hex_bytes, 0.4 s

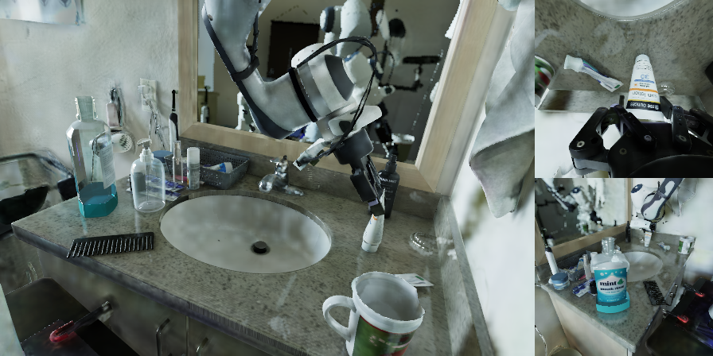R 261 283 574, 52 82 -24, 38 2 93, 64. Camera 397, 3 39 92, 100 -9 0

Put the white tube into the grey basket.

8077FD7FC7F67F97F5C85
